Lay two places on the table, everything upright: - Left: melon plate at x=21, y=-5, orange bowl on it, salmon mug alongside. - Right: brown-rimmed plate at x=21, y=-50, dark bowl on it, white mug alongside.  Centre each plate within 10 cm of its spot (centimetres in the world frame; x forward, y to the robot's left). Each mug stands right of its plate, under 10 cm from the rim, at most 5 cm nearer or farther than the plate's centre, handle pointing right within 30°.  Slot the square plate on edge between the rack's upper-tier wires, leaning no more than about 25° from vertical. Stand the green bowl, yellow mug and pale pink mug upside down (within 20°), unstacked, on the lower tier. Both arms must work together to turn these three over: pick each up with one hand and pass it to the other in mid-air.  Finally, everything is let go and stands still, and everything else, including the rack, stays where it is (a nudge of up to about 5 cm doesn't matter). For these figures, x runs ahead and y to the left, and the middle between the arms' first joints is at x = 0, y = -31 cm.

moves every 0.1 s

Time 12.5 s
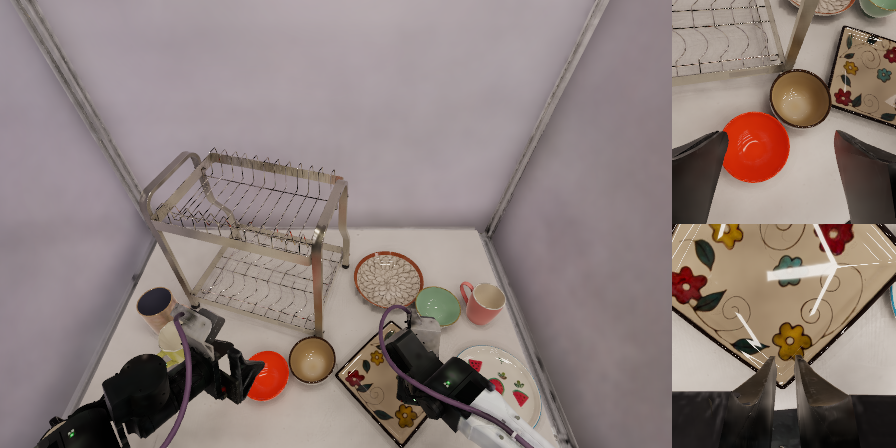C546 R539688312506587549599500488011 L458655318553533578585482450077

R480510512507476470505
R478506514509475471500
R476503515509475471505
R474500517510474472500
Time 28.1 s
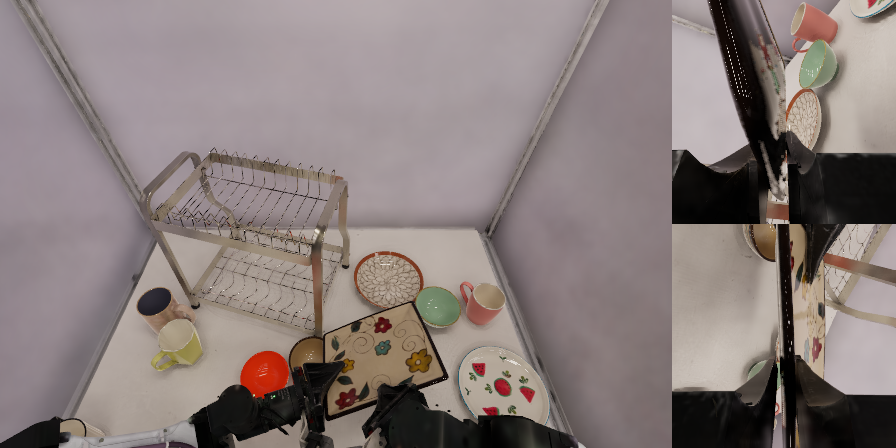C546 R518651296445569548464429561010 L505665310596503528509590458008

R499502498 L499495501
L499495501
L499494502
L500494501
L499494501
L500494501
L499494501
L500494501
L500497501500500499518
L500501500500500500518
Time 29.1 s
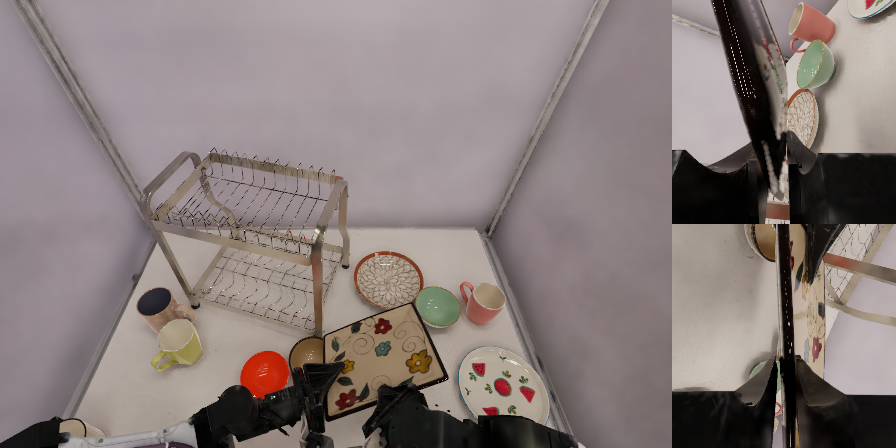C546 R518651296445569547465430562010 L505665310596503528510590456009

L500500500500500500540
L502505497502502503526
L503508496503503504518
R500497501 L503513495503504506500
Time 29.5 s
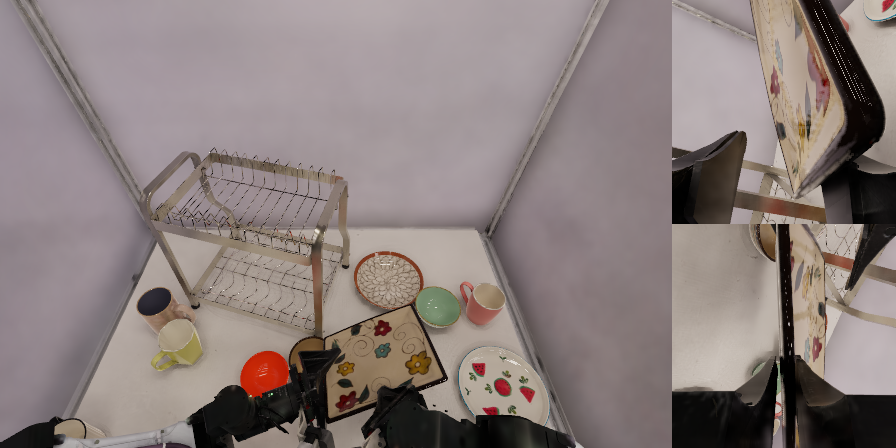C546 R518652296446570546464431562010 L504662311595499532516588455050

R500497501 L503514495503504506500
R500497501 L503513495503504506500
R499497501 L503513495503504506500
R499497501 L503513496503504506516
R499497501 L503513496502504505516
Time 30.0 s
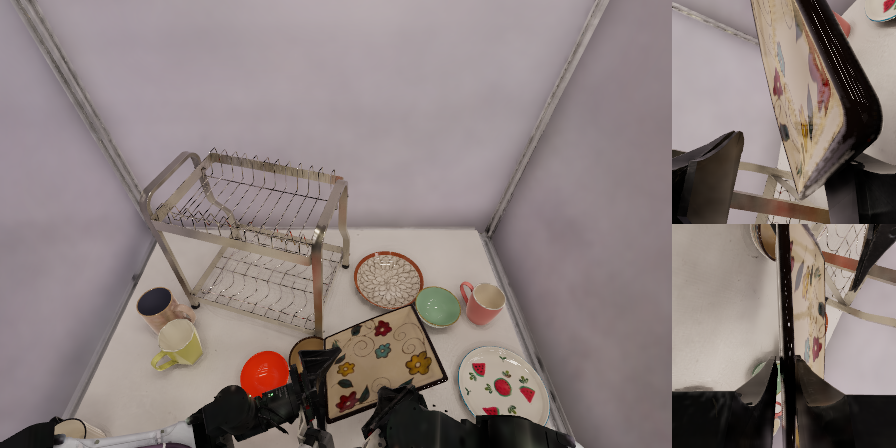C546 R518652295446571546463431563010 L504661311595498530515589458059

R499497501 L503514497501503505512
R497495501 L502517498499502506500
R497495502 L501517499498501506500
R497495502 L500515500497500505500
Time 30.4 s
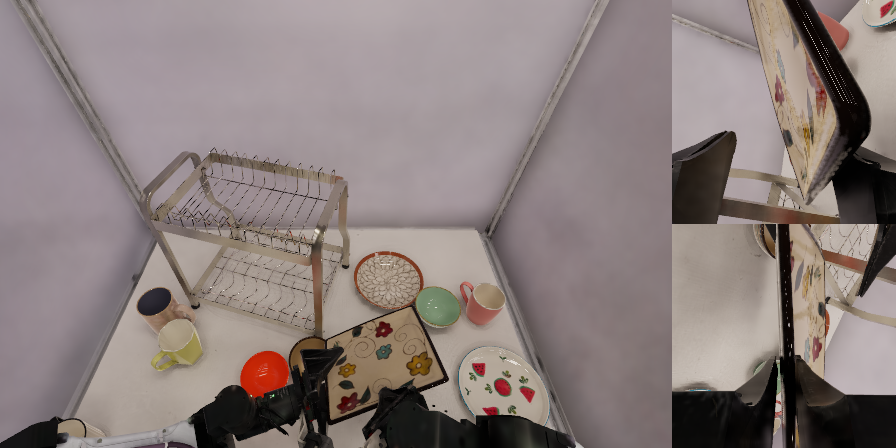C546 R518653295447571546462432563010 L505661310596498527513590459065

R498495502 L499514501497499504500
R497495501 L499512501497499504500
R497495501 L498510501498499503500
R498495502 L498507501498499502500
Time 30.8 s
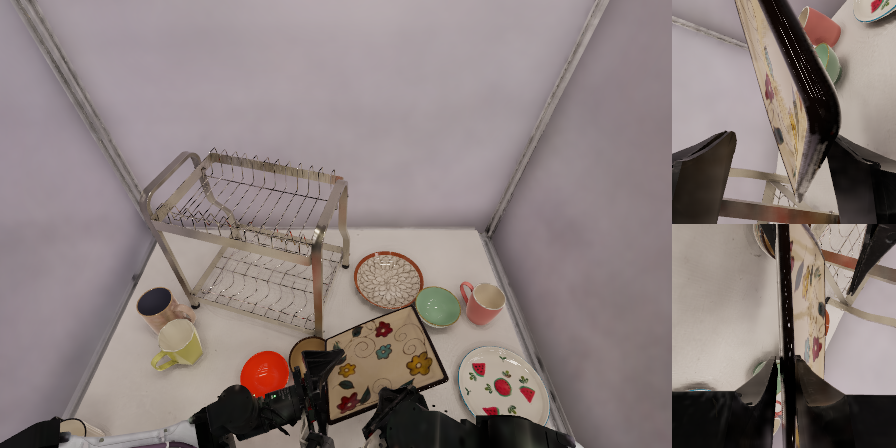C546 R518653295447571546462432563010 L505664310596502527510590458065

R498495502 L498504501
R498496502 L498502501
R498496501 L498502501
R499497501 L498501501
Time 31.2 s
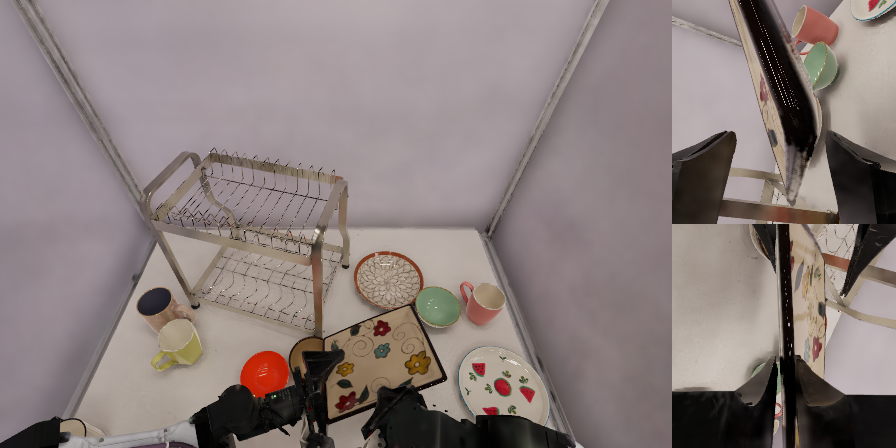C546 R517652296446570546463431562010 L505664310596502527510590458065

R500498501
R501498501
R501498501
hold
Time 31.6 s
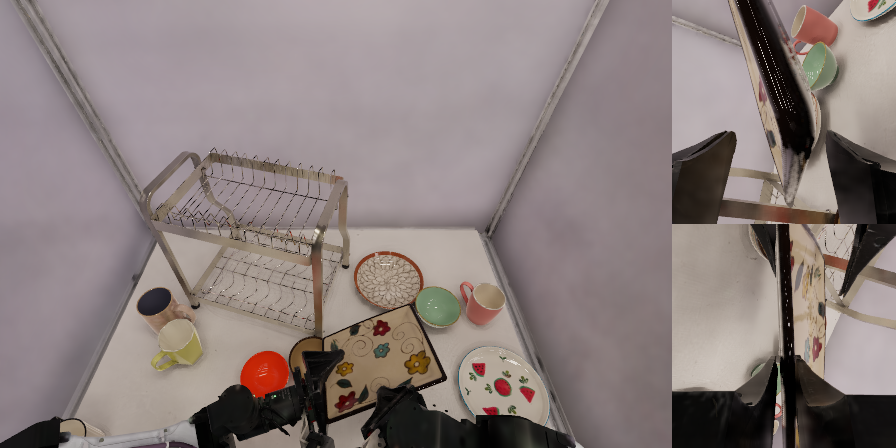C546 R517652296446570546463431562009 L505664310596502527510590457065

hold
hold
hold
hold
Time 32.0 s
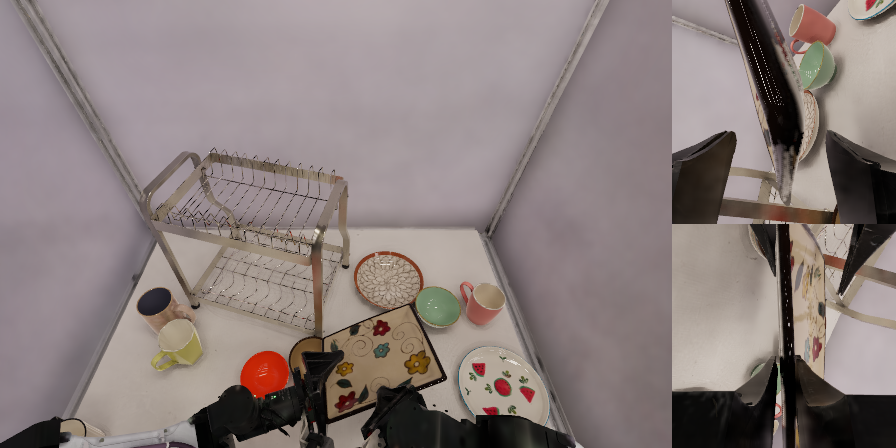C546 R517652296446570546463431562009 L505665310596503527510590457065

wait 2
R495498497499496503492
R490497495498493505492
R489497494497491507492
R489499494496489508492
R491502494496489508492
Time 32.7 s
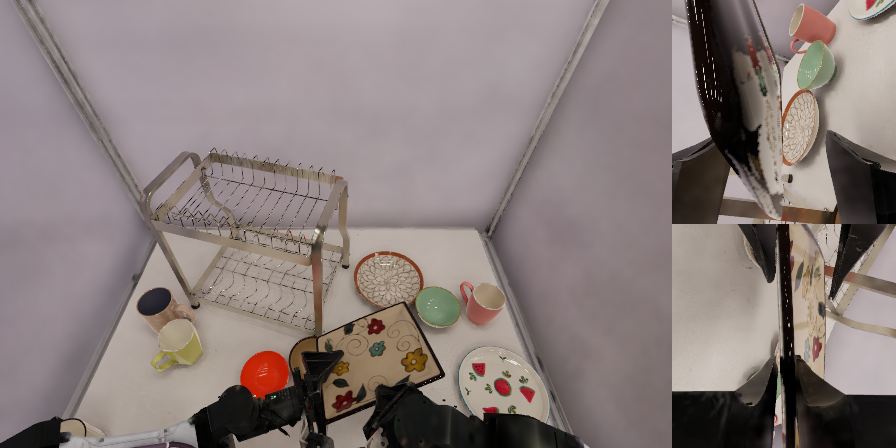C546 R516650296440567544464429561010 L505665310596503528510590457065

R491505493496488508492
R490510492495487507492
R489513491494486506492
R488513491494486506492
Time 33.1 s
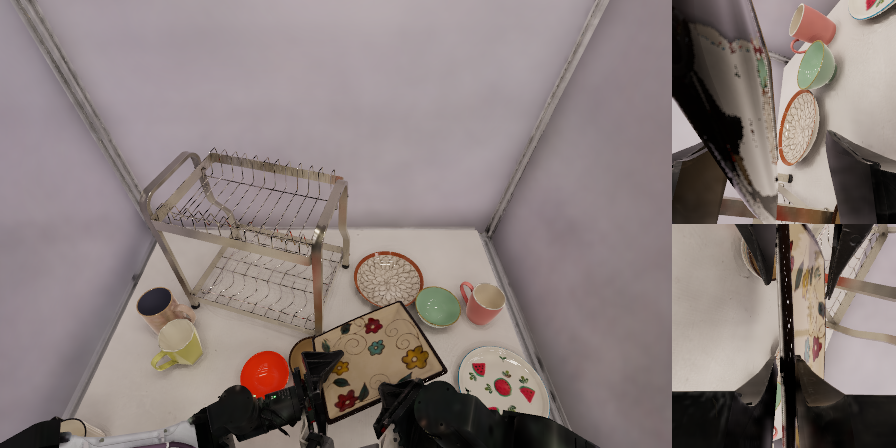C546 R518650296435565540465428560010 L505665310596503528510590457065

R487511491495486507492
R487509492496487508492
R488508493496488509492
R489507495497489508492
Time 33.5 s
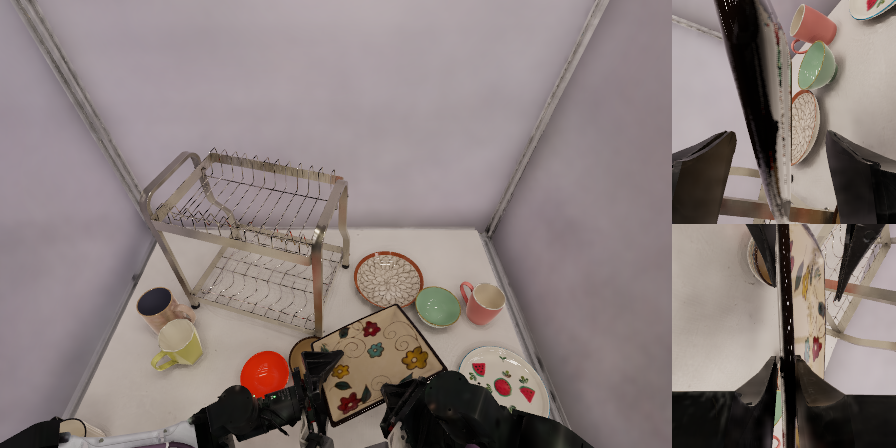C546 R519652297431564535465429561010 L505665310596503528510590457065

R489506496497490508492
R489505497498491507492
R488504497498492506492
R487503495498492506492
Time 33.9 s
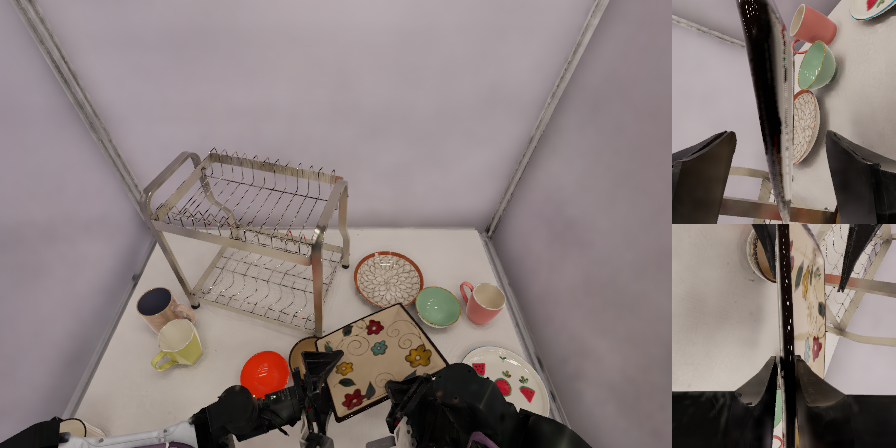C546 R521653298431563536466428561010 L505665310596503528510590457065

R485503494498492506492
R485503493498492506492
R485503493498492506492
R485502494498493506492
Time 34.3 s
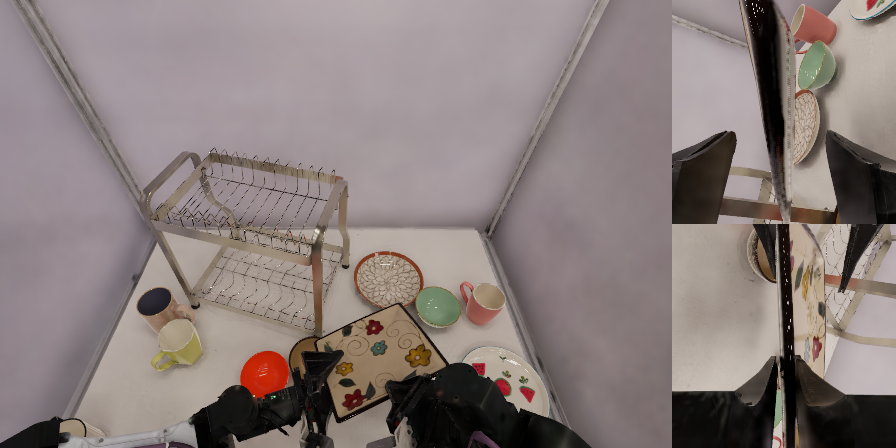C546 R521654298431563535466428560010 L505665310596503528510590457065

R485502494498493506492
R486501494498493505492
R488499494498494505492
R491497495498495504492
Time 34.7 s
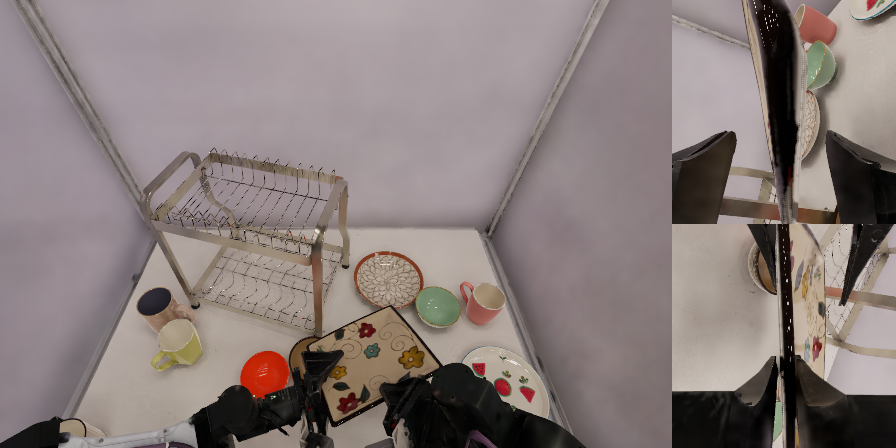C546 R518654297427561532466428560010 L505665310596503528510590457065

R494497496499497503492
R498499498
hold
R502502500
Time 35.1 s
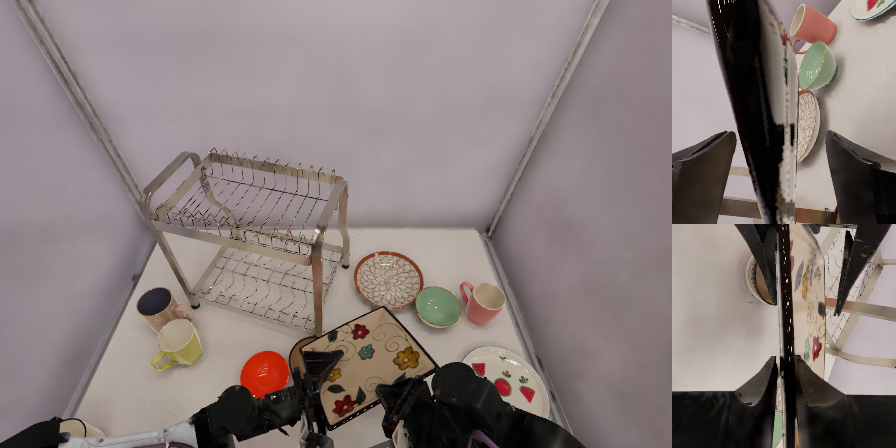C546 R517654297425559529466427560010 L505664310596503528510590457065

R502502500
R502502500
R502501500
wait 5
L503500499500500500485
L506499498500500500485
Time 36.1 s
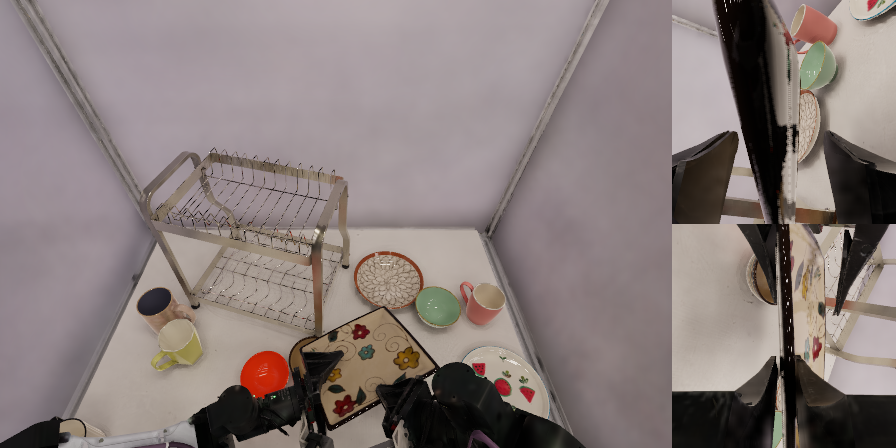C546 R517654297425559530466427560010 L505664310596502528510590457057

L506499499500500500472
L506499498500500500482
L506499498500501500488
L506499497
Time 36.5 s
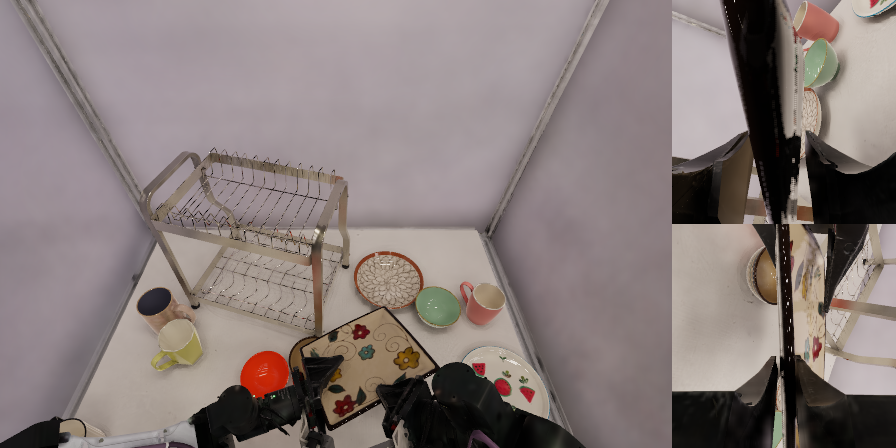C546 R517654297425559530466427560010 L505664310596502529511590457034

L506499497
L507499497
L506499498500501500486
L505498499500501500486
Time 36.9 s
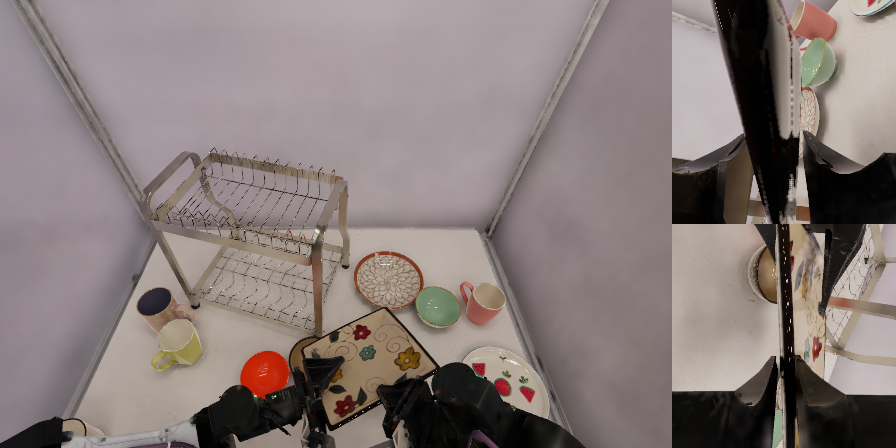C546 R517654297426560530466428560010 L505665311596503529510590457031

L504496499500501499489
L503494499
L503494499
L502495499
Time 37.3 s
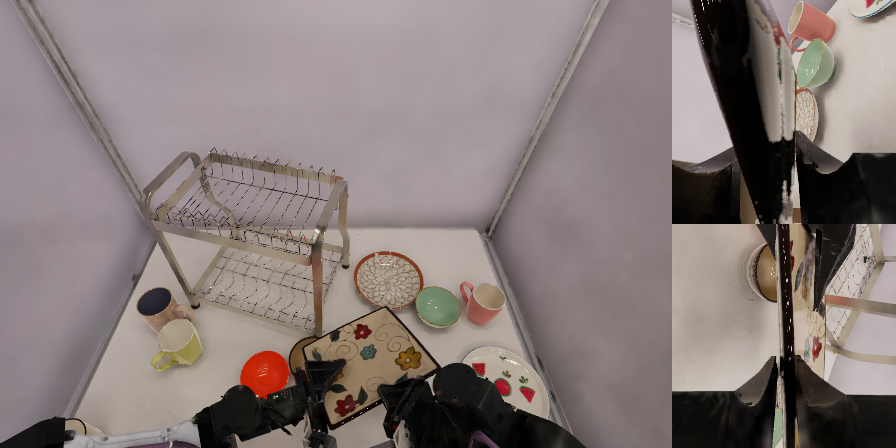C546 R518654297426560530466427560010 L506665310596504528510590456021

L501495500501500499480
L501496500501500499480
R499501499 L500494500501500498487
R499502499 L500495500501500499487
R499501499 L500495500501500499487
R499501499 L500495500
R499501499 L500495500
L500496500
L500496500
L500496500
L500496500
L500496500
L500497500
L500497500
L500497500
L500497500
L500497500
L500497500
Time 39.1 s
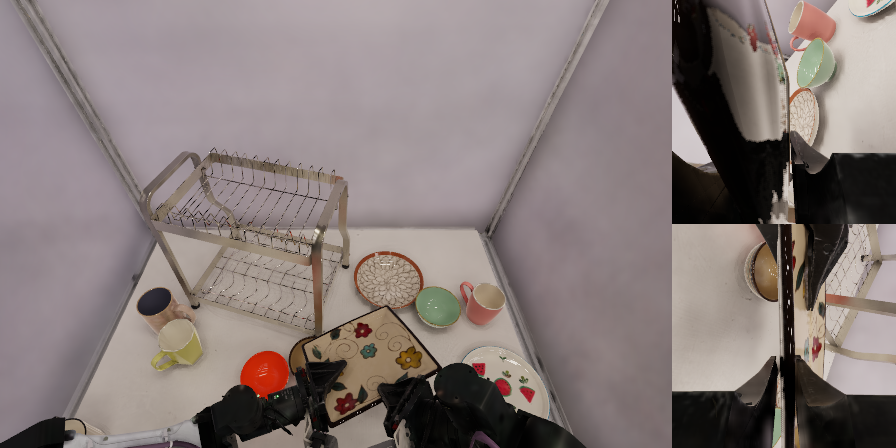C546 R518653297425559531467427559010 L506665310596504529509590457014

L500497500
L500497500
L500498500
L500498500
L500498500
hold
L500498500
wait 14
R500500499500499500514 L499505500498499501490
R500500499500499500509 L498512501496499504490
R500500499499499500531 L492511500492497505490
R503505500498502498521 L487507499491495505490
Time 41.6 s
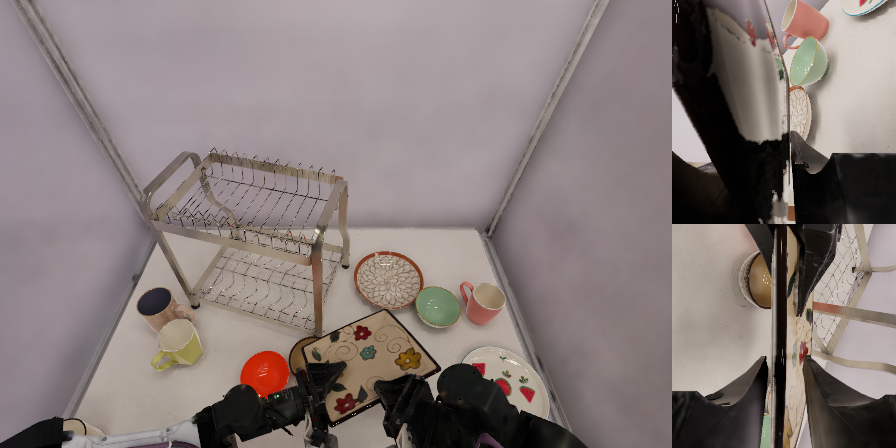C546 R516651296422556529466424556032 L505668310595508529507587452014

R515514481490498493516 L478488495490493500490
R529527460481492487500 L473463493490491493490
R536512461484494490500 L468438490491490484490
R538496468489498495500 L467421490492489479490
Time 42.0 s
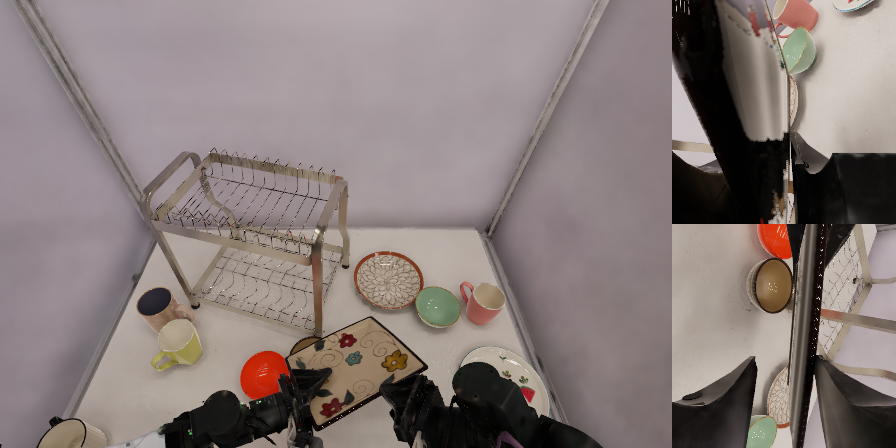C546 R520647292420555524464424555041 L498661305594510531510581443014

R536490486495505496500 L466413493491488476490
R534495498497510495500 L464403497492485473490
R526514497493508492500 L462401501491483473490
R518530493487506490500 L461399501490482473490
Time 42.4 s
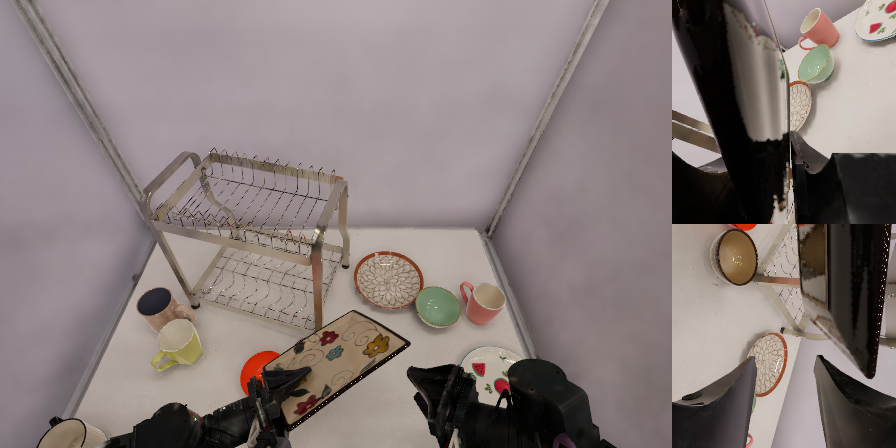C546 R528636294421549537472418550041 L489639300592497539529572438014

R508530489486500492500 L467404498489486478490
R504526490487499494500 L474421496486490486490
R504524492488501494500 L483437502484491493490
R504523493488501495500 L489447507482492497490
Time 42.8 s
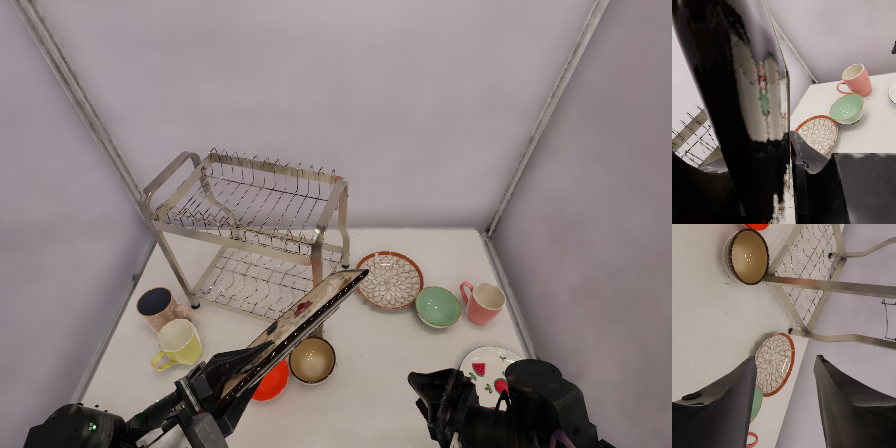C546 R528639293422552534469420551041 L479607297585480548550555434014

R504521494489502495500 L490446513482494494490
R506518497491504496500 L489442517482495490490
R505514498493503497500 L478455527482494487490
R505510500496503498500 L468467538482491485490
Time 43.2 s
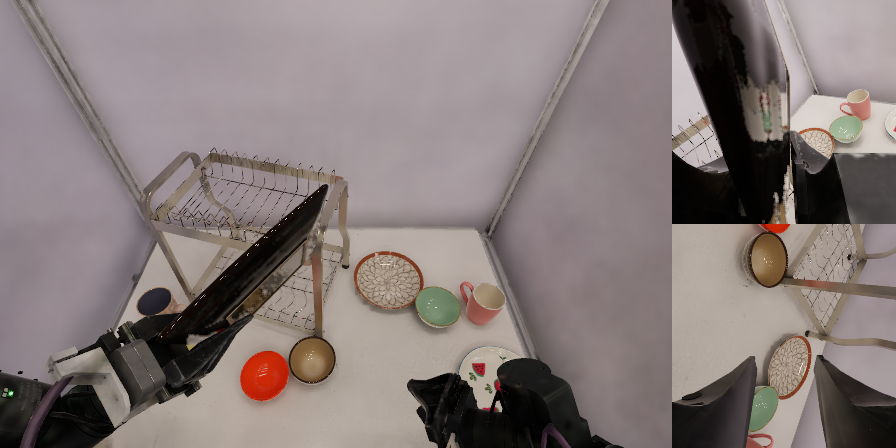C546 R529642291424557530467425557041 L471586303578476558563535431014

R503506501498502498500 L458482549483486485490
R501503501 L455492554483484487490
L456492551485483487490
R499499502 L457488548488484486490
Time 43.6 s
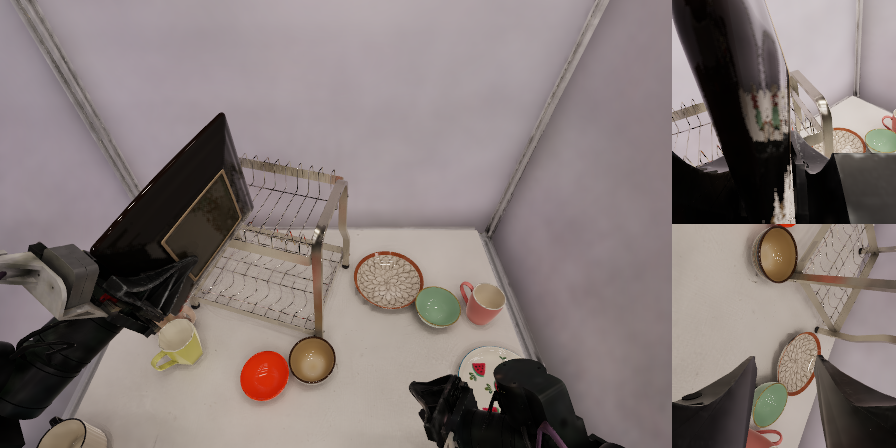C546 R530644291425559530466427560041 L451580320554475580584514447014

R499497502 L471488538493488489490
R499497502 L481489530496492491490
R499497501 L496494519498498495490
R499497501 L504496511
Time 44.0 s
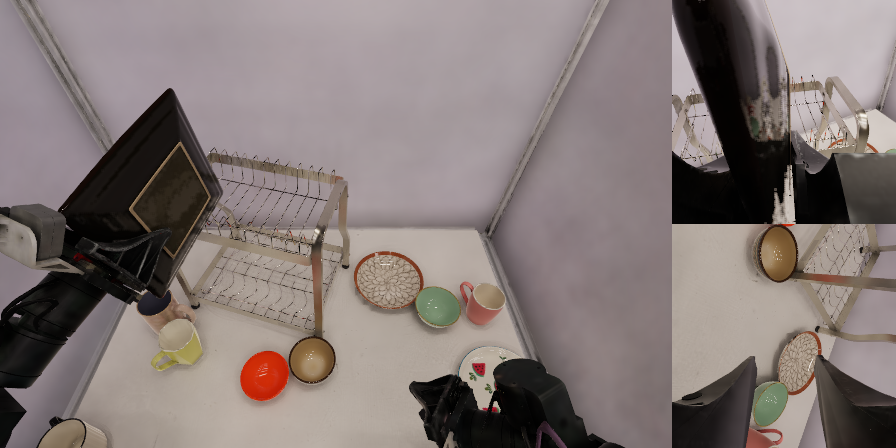C546 R530644291426559531467427560041 L442578327542476587591503458014

R498497501 L506497508
R499497501 L506496507
R499497501 L504495507
L503495508
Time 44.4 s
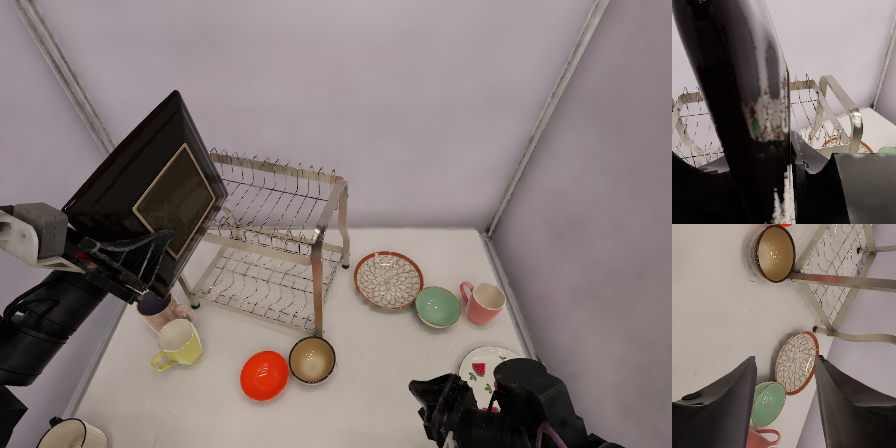C546 R530644291425559531467427559041 L443578327544476587590502455014

L502495507
L502495505
L500493502503500499490
L499491499504500499490
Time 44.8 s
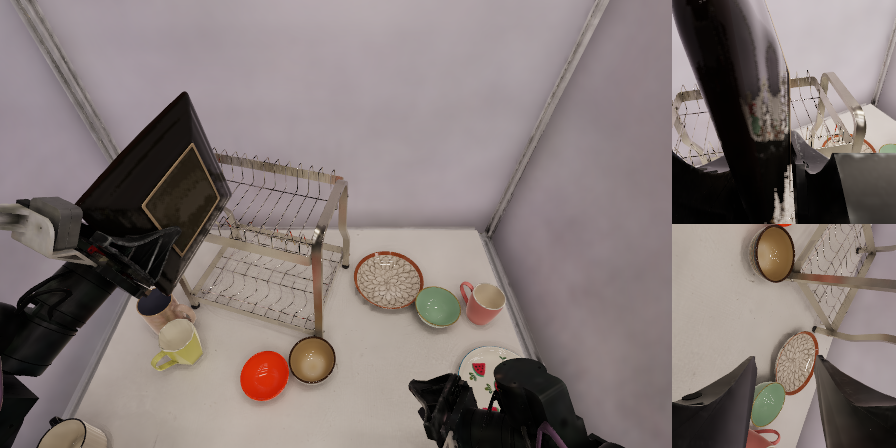C546 R530644292425559531467427559041 L444579330544478587589502455014

L498491498504500499490
L499493498
L499496498
L499498499
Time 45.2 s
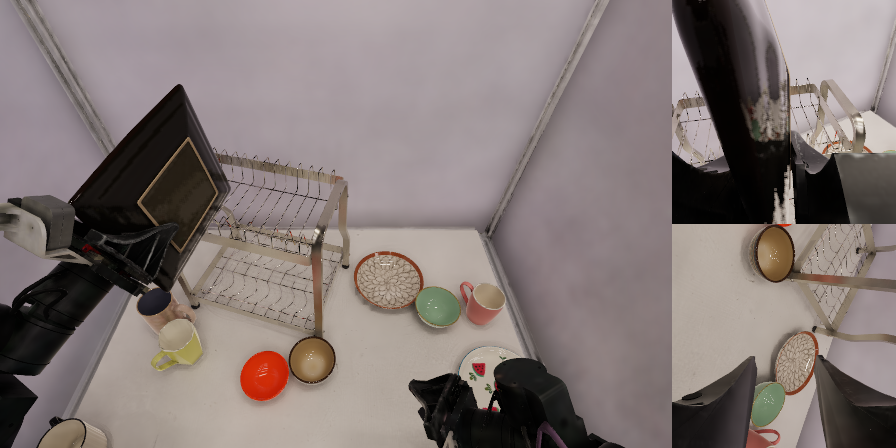C546 R530644292425559531467427559041 L444578329544475586589503455014

hold
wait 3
L501499510
L502498521
L504498535
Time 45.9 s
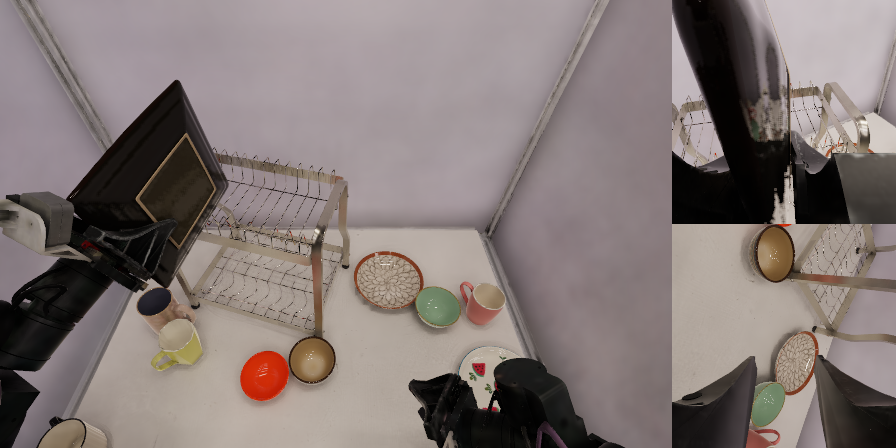C546 R530644292425559531467427559041 L443576332543474586590504457014

L508500546499500499490
L511503549
L512505548498502499490
L510503545499502498490
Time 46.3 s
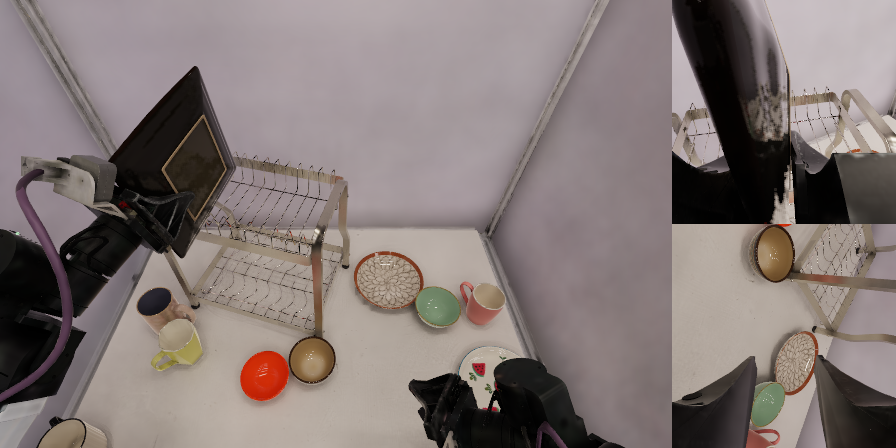C546 R530644292425559531467426559041 L445579348542477588591505458014

L507500543501502497490
L504495529502502497490
L503495529502501497490
L503496531502501497490
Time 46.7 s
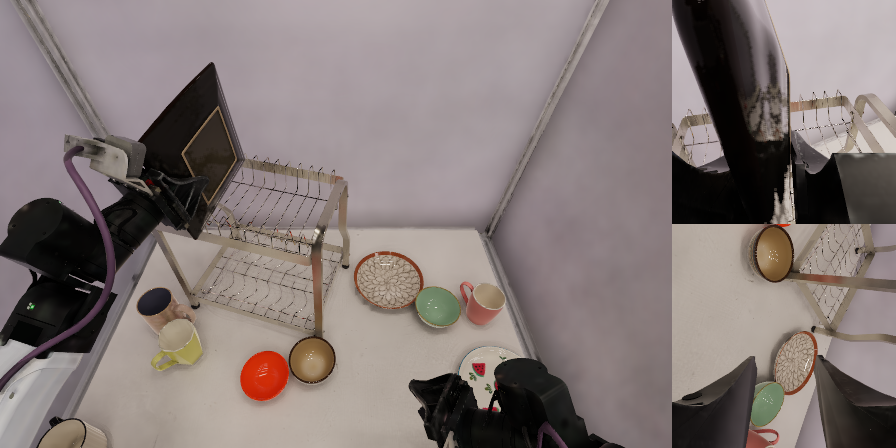C546 R530643292425559531467426559041 L446581360542478588590505457014

L503495533502501496490
L502500539502501496490
L502506543500500497490
L501504530
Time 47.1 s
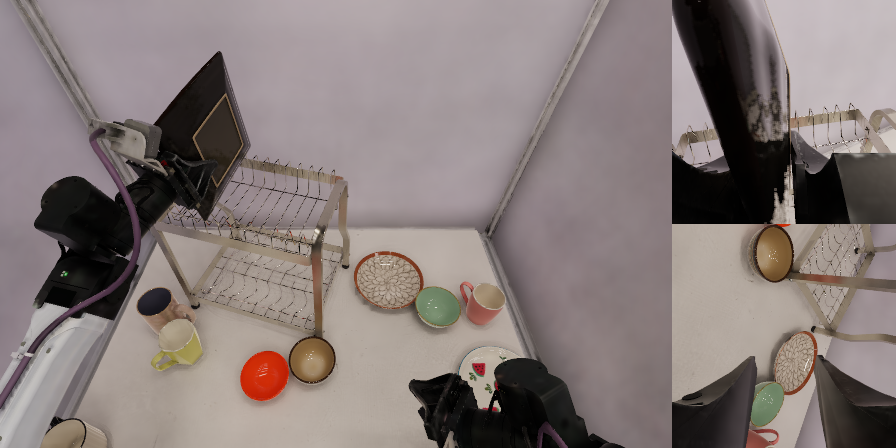C546 R530643292425559531467426559041 L446582372542476587590505457014

L501503526
L501502521
L501501516499501498490
L500504513498500498490
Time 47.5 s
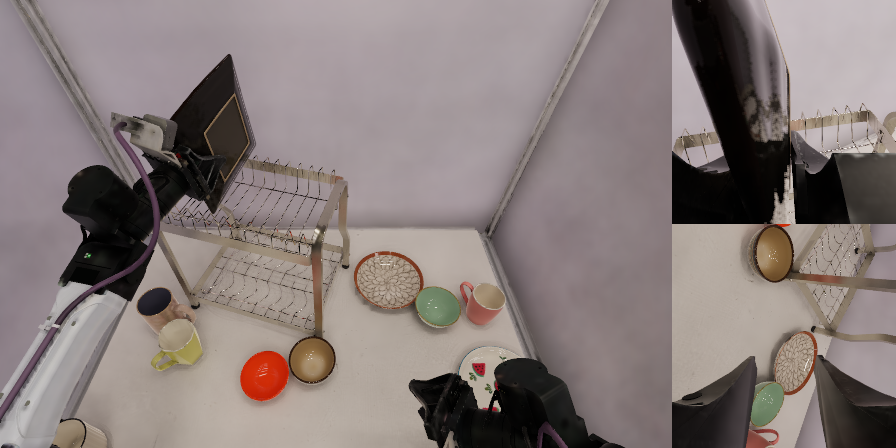C546 R530643292425559531467426559041 L447586380543478587590504457014

L500510509495500499490
L500516507493500499490
L501520507492500500490
L501525509490499500490
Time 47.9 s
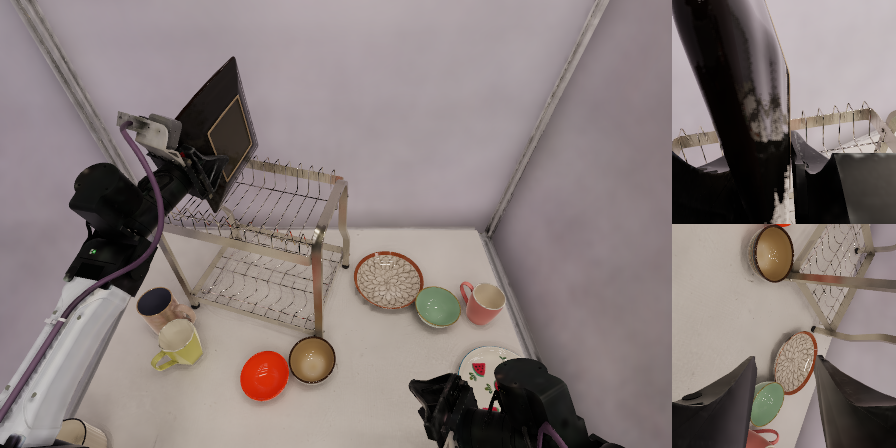C546 R530643292425559531467426559041 L448587381544479587590504456014

L501529510488499501490
L501534511487499501490
L501537510487499501490
L500538508488499501490
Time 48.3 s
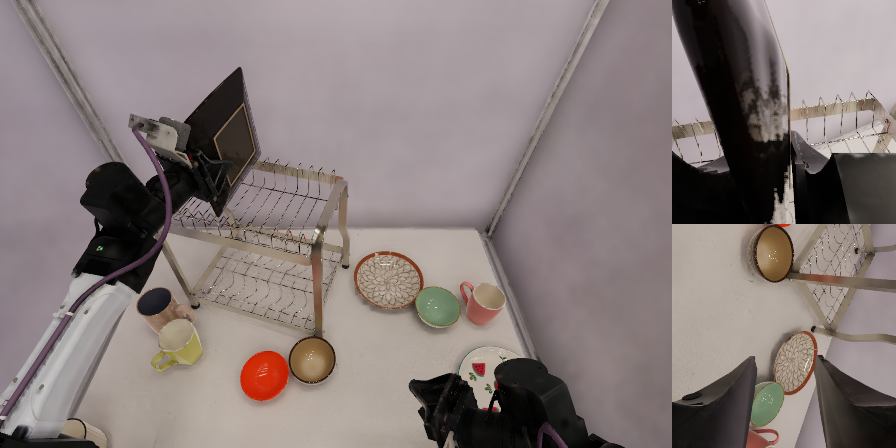C546 R530643292425559531467426559041 L448592384544484588590503456014

L500537505490499500490
L499539503491499500490
L499538502491499500490
L498527499494499499490
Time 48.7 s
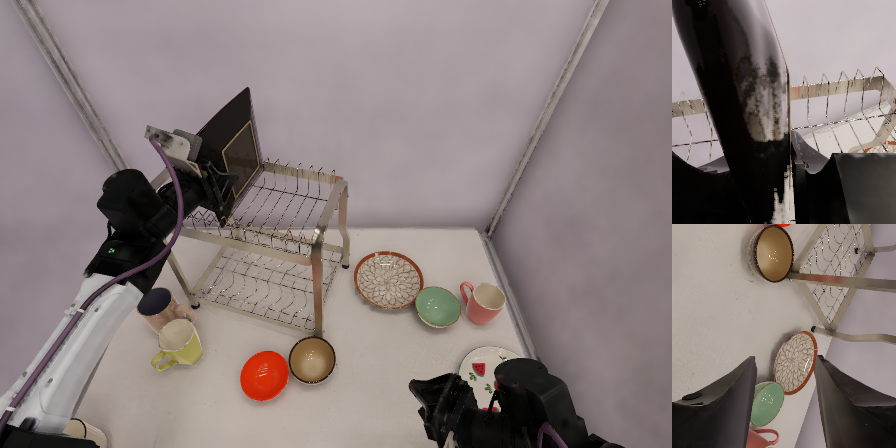C546 R530643292425559531467426559041 L449602386544491589590501456014

L497515496497499498490
L497510495
L497509494
L497509493
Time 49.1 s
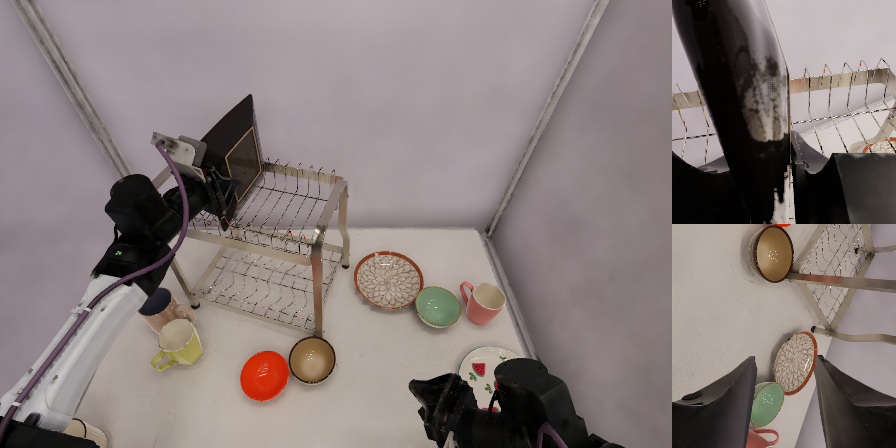C546 R530643292425559531467426559041 L449605387544492589590501456014

L496509492
L496508491
L496508491497499499490
L496507491497499499490
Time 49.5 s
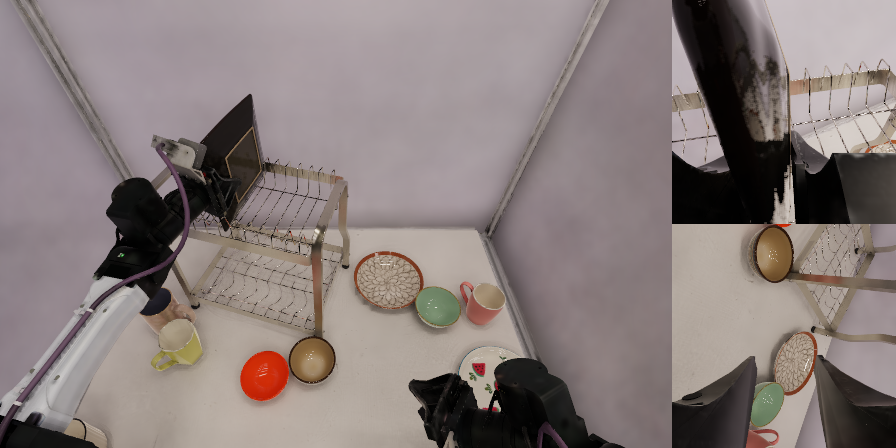C546 R530643292425559531467426559041 L449605387544490589590502456014

L496507491497499499490
L496507493496499499490
L497506496496499499490
L498506499497499499490
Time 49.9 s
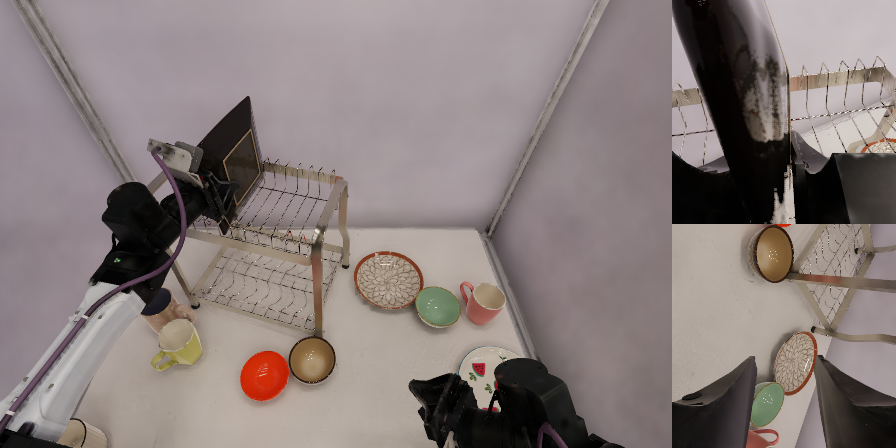C546 R530643292425559531467426559041 L448605385544490589590501456014

L499506500497499500490
L499506500
L500506501
L500506502
L500506502
L500506502
L500506502
L500506502
L500506502
R502503510501501501500 L500504502498499500514
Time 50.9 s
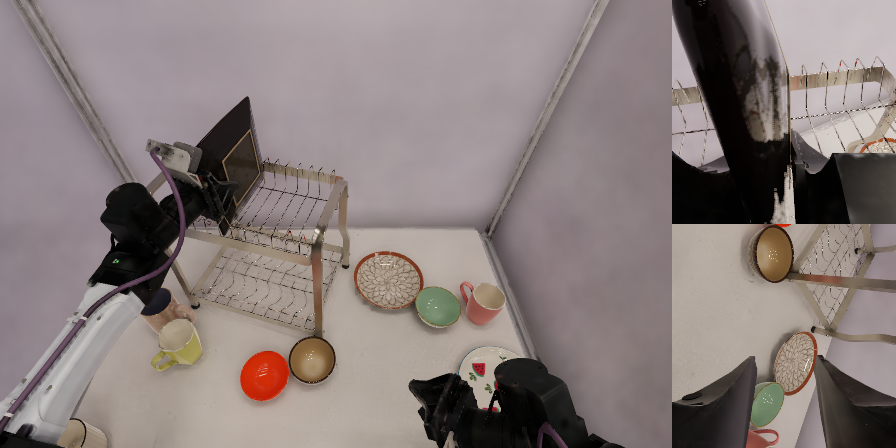C546 R530643292425558531467426558041 L448605384544490589590500456014

R503506519501502502500 L500502502498499500509
R516517543501511500500 L501501501498499501522
R525530561499518497500 L506505501497500501513
R533544570496522495500 L506513494495500502518
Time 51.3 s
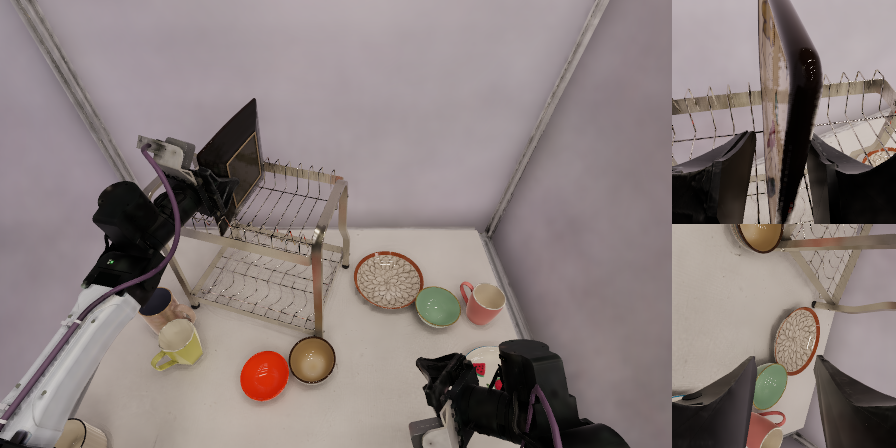C546 R535648304431559542476427564041 L447601383542486590591501458036

R536548574495523495500 L507521487493500502509
R540550572494525495500 L506525477491501503512
R544551571493527495500 L508534472489502504507
R544554567490528495500 L504539467488503504505
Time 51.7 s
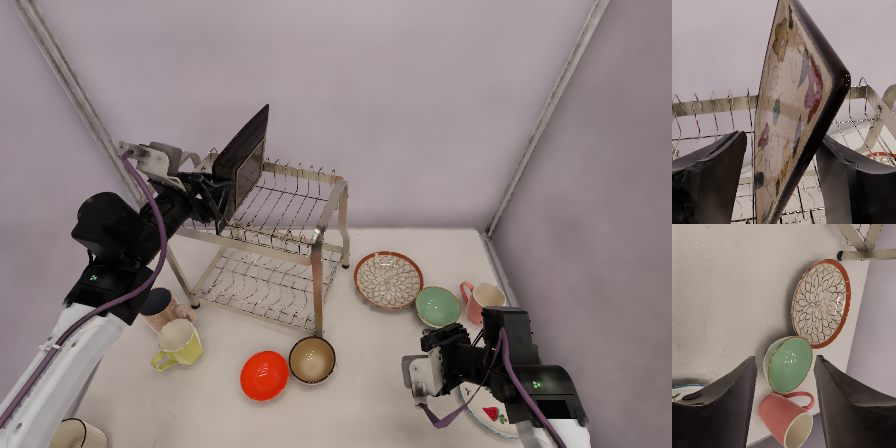C546 R544663325442566548488436576041 L447596374541482589591501458049

R545555564489529495500 L500543464487502505500
R544559557486530496500 L499541469488502505500
R543562550484530496500 L501537474489502504500
R538557541483527497500 L505540491489502505500
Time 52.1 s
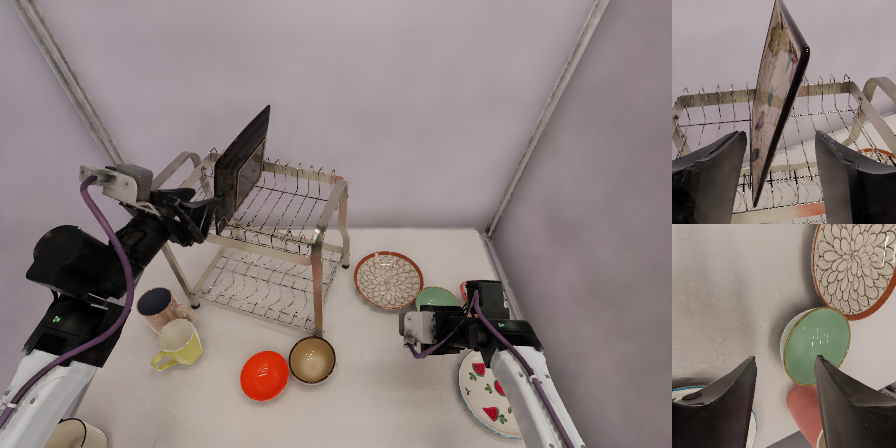C546 R554682342455577545506452588041 L443592359540477589591501459049

R534555534482524497500 L509549506486502506500
R527540524486519497500 L513553516484503506500
R522523521492515497500 L514554519484503507500
R516506513498510497500 L514553518484503507500
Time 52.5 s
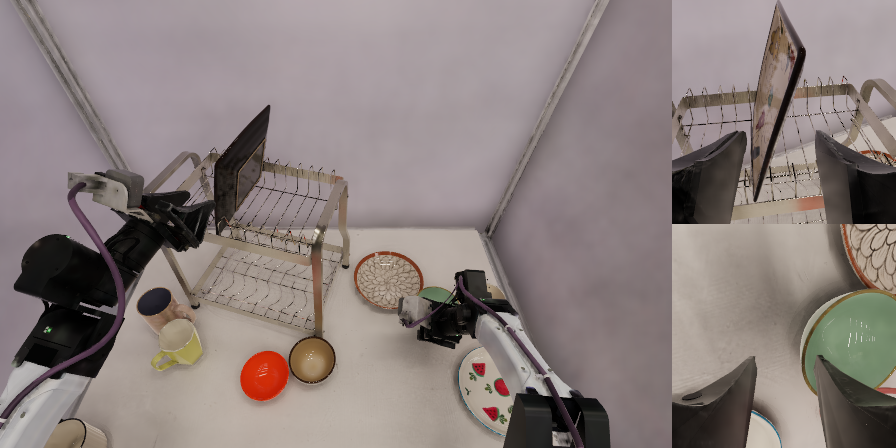C546 R559697348462585537518468593041 L442591357539476589591501460049

R512499508500508497500 L514553519484503507500
R510497504501506497500 L512550517485503506500
R509497502501505497500 L508537511488502505500
R509497502501504497500 L504518503494502503500
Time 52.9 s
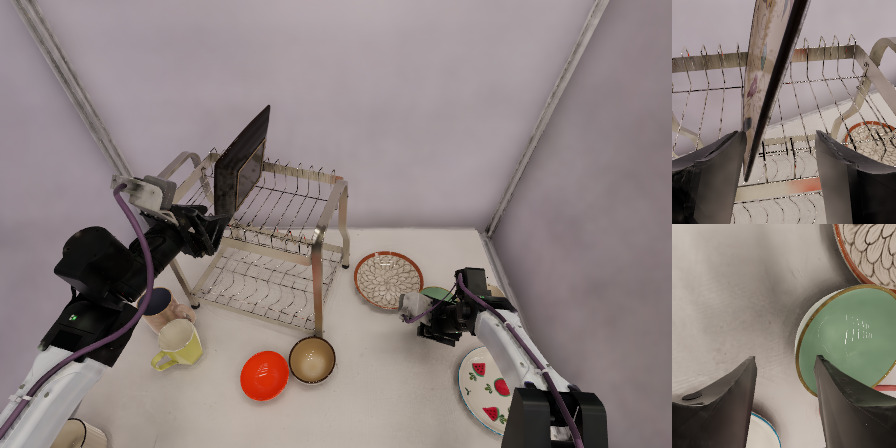C546 R560697350463585537521468593041 L445606363541491591591499459049

R509498501501504497500 L502500497
R508498501501503498500 L501493496
R506497501501503498500 L501491496503501499500
R503497501 L500491497
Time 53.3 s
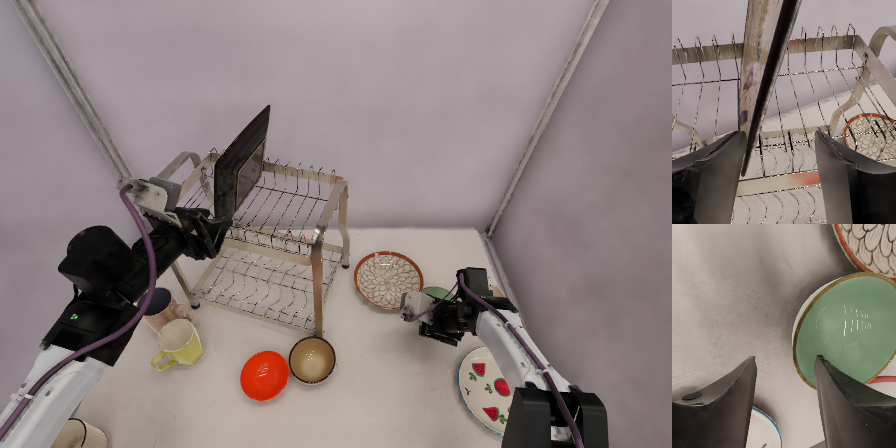C546 R562697350466586538523468592041 L445607362542493590590499457049

R501497500 L499491497
R499497500 L499492497
R499497500 L499492497
R498497500 L499492498
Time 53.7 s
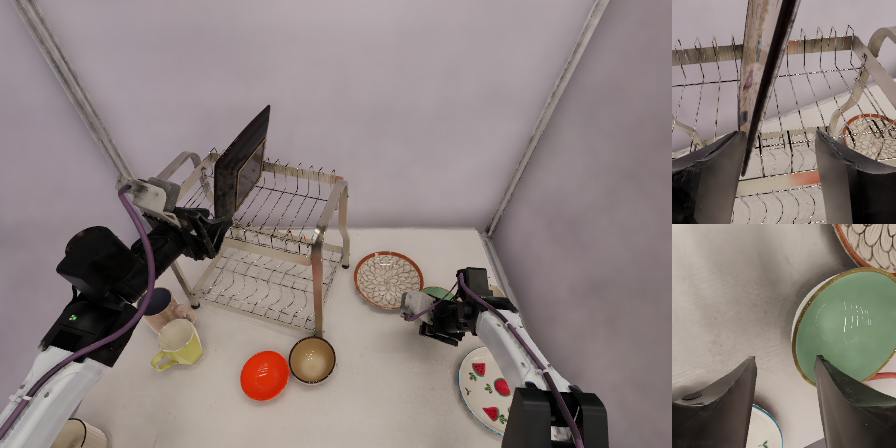C546 R562697350467586539524468592041 L445606362543493590590500457049

R498497500 L499494499
R498498500 L500496500
L500497501
hold
